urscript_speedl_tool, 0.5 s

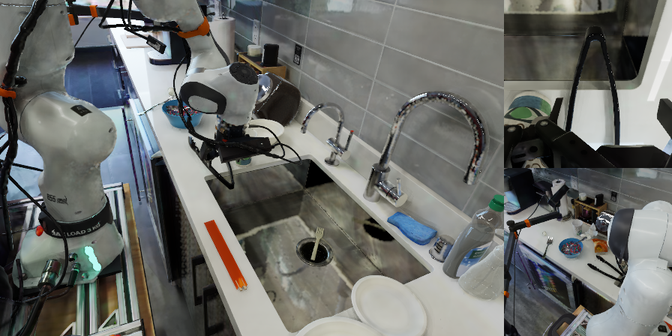R -57 560 832, -15 94 31, -91 -1 -41, 89. Camera 798, 3 57 82, 100 -6 0

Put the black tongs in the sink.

speedl(in_tool([0.003, 0.000, 0.002, 0.00, 0.00, 0.00]), a=5)
rq_move(0)
